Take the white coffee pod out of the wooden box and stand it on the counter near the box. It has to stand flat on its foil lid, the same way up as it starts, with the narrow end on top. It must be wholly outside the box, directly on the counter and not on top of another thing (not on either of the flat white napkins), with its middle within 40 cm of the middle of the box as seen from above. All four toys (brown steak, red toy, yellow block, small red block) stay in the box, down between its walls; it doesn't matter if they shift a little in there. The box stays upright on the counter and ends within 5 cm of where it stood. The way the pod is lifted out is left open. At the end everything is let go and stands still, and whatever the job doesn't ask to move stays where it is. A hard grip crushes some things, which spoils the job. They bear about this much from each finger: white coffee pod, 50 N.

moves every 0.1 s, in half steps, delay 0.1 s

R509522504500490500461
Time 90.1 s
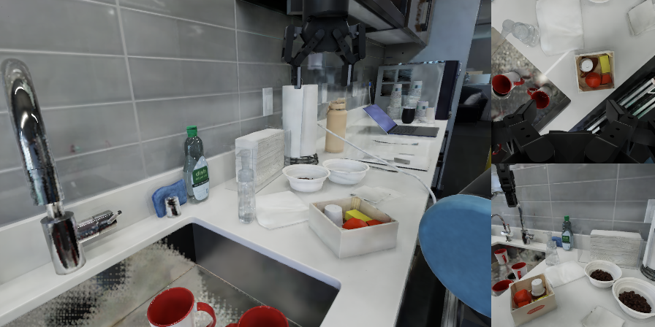C517 R534503374501600501599499512085

R519542510500480500461
R533584516500462500461
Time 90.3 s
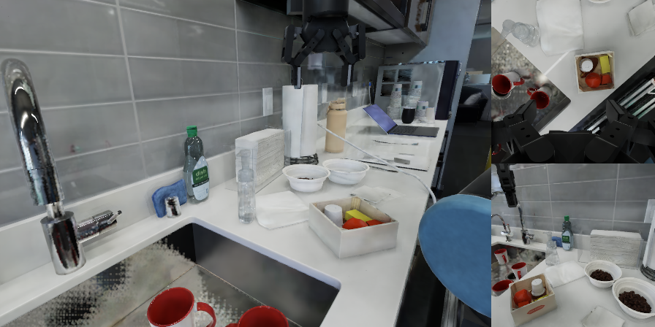C517 R534504374501600501599499513085

R547620521498450500490
R554650523498440500470
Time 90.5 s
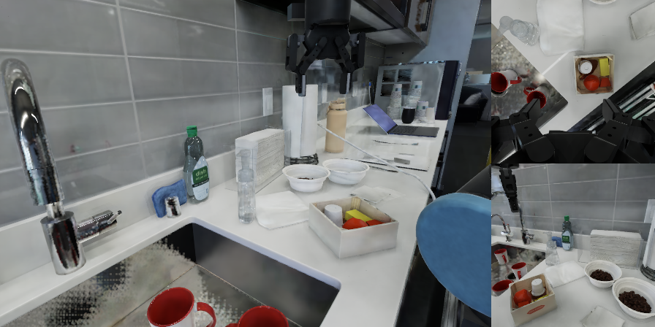C517 R535507375501600501598499519069

R556670525498434500484
R551680522498432500500
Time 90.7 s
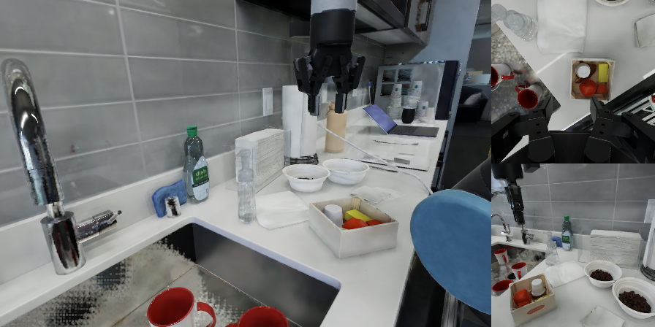C517 R538516377501600501595499531047

R548686519498430500500
R541692514498430500500
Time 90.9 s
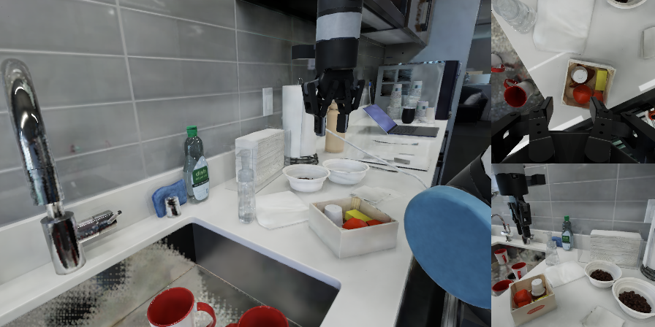C517 R542526379501600501590499544046

R534694512498430500500
R526678506498430500500
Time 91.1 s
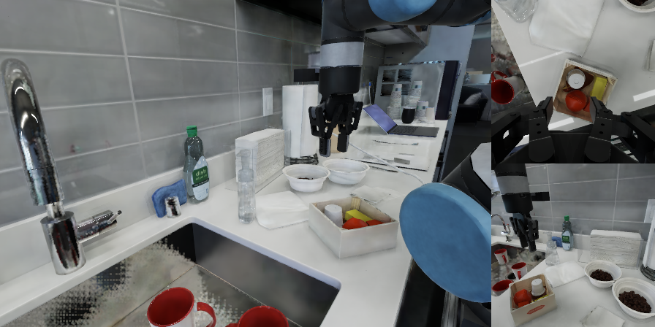C517 R544537380500600501582499557046

R519660501498428500500
R512626497498442500500
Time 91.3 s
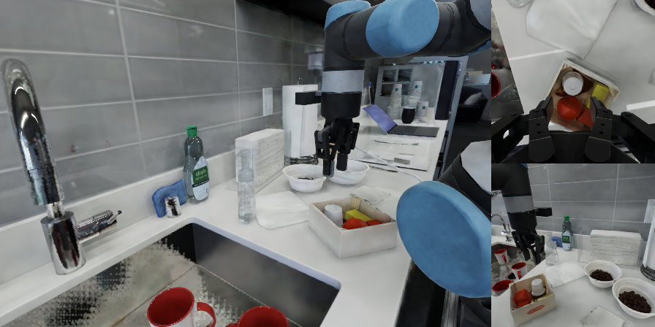C517 R546548381500600501573499569046

R507598496498454500500
R505566495498470500500
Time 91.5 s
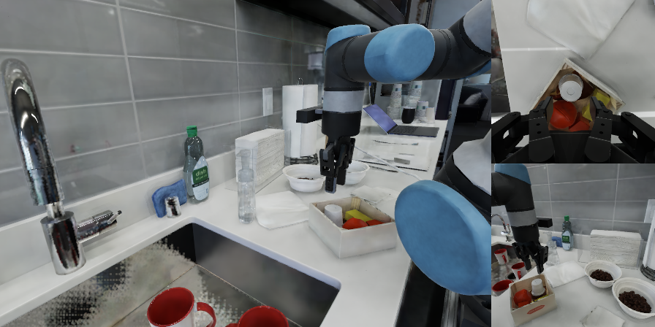C517 R546557381500600501563499578046

R503542495498482500500
R503524495498492500500
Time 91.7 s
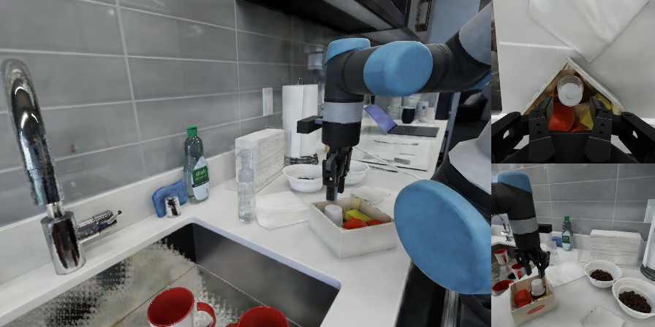C517 R547561381500600501557499582046

R501514496
R501508496
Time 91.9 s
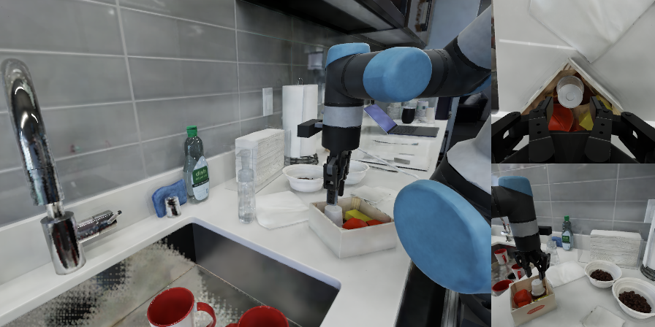C517 R547562381500600501555500584046

R501506496
R501504496
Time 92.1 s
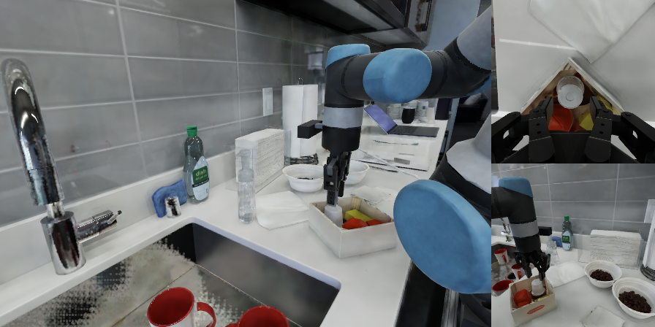C517 R547563381500600500555500584046

R501504496
hold
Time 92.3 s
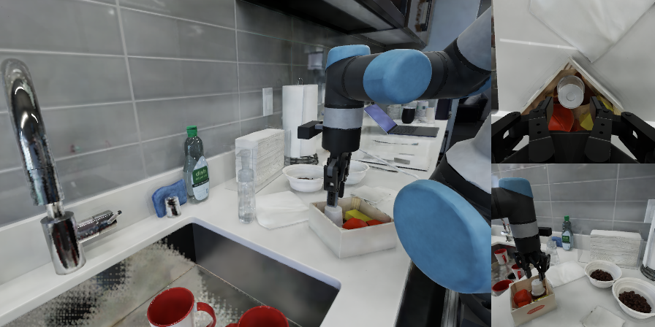C517 R547563381500600500555500584046

hold
hold
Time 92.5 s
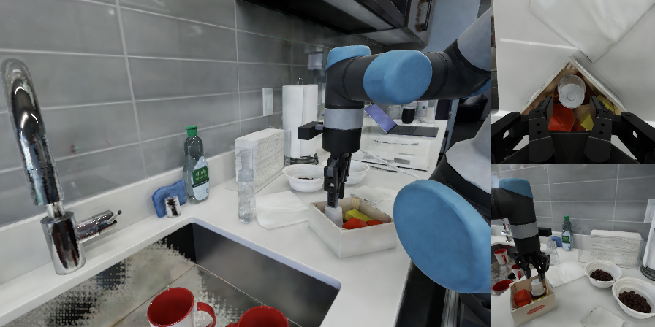C517 R547563380500600500555500584046

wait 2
R500508502
R500520502
R500532502
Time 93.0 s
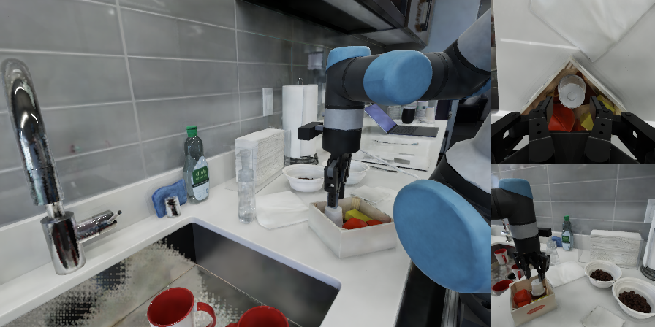C517 R547564380500600500555500584046

R500542500
R500544500
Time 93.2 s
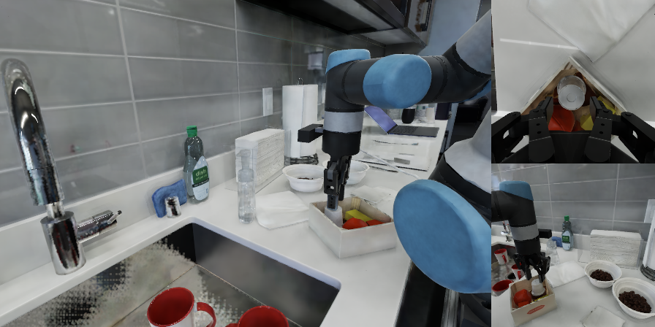C517 R547565381500600500555500584046

R500544500
R500536500
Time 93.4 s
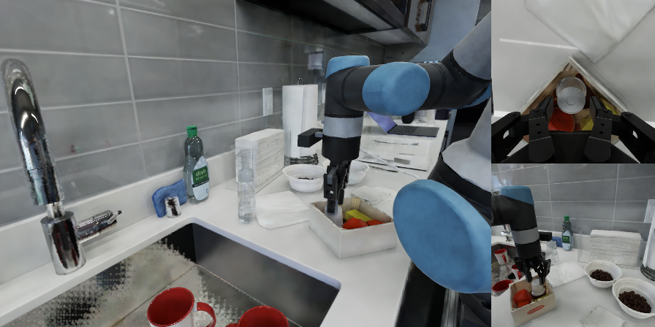C517 R547568381500600500555500584046

R500530500
R500520500500500498460
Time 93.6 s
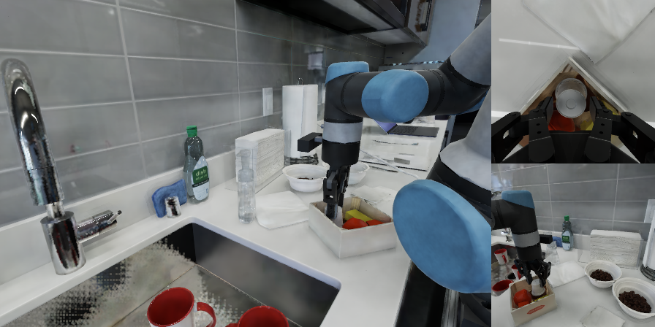C517 R547570381500600500555500584046

R500512500500500498460
R500506500500500500460
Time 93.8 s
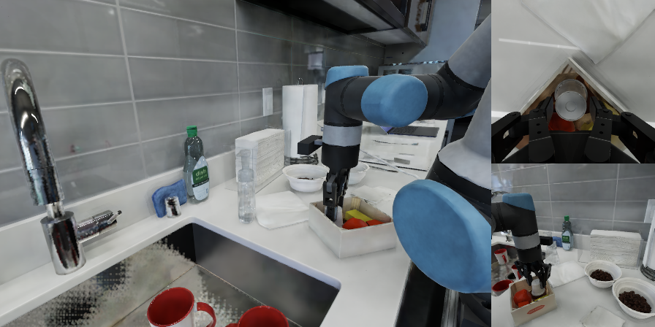C517 R547572381500600500555500584046

hold
R500500498500498500463
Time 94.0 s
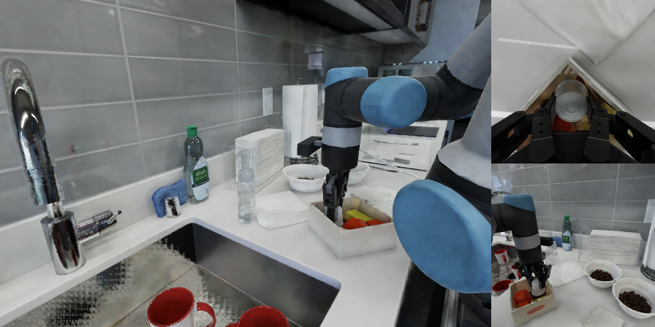C517 R547572381500600500555500583034

R500500498500498500469
R501500498500500500469
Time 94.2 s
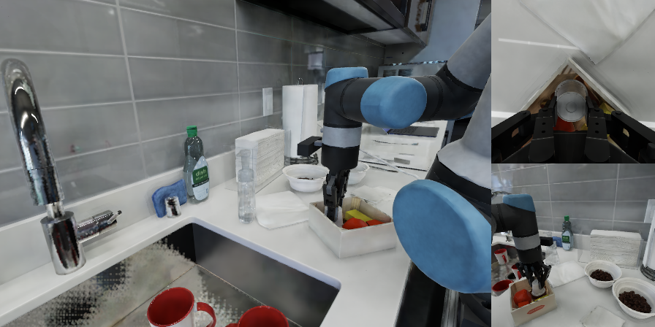C517 R547572381500600500555500584031

R501474498500500500469
R501446498
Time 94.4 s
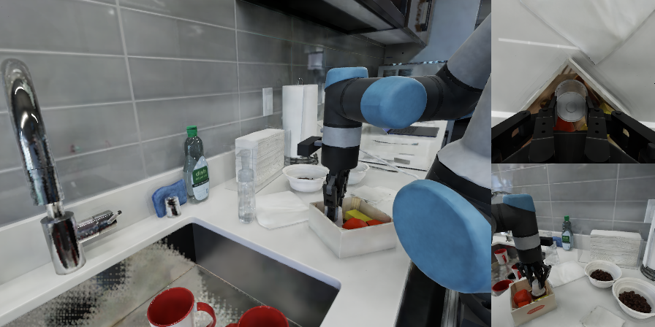C517 R547572381500600500555500584031

R500408498
R500376500
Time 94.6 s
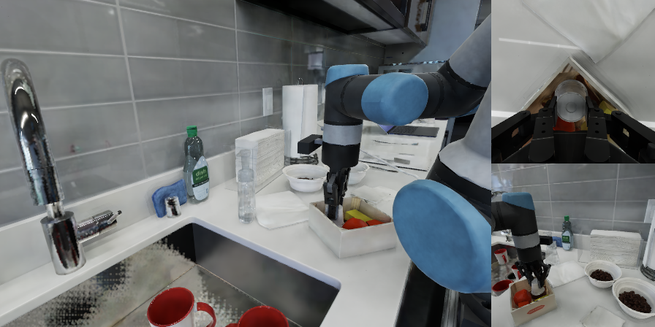C517 R547570380500600500555500584031

R503372514
R509378527
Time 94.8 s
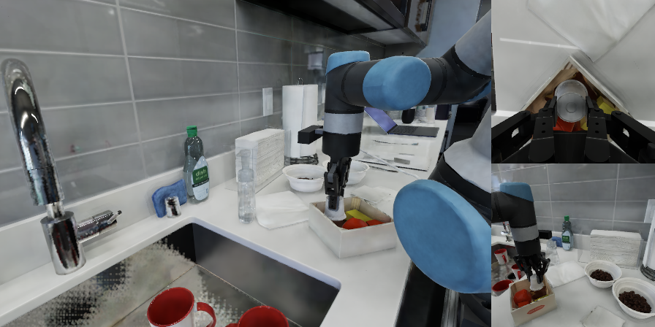C517 R547563381500600500555500584031

R524406568
R540432605
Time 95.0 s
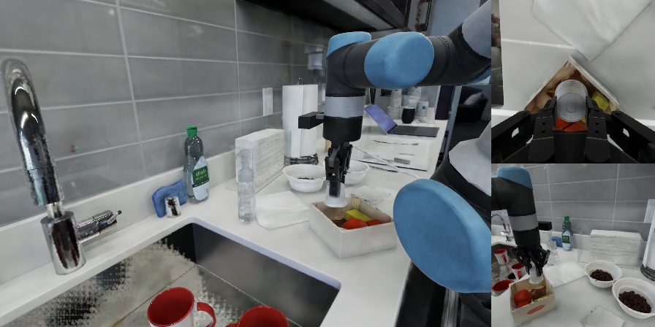C517 R547556382500600500555500584031

R549474634
R556510653
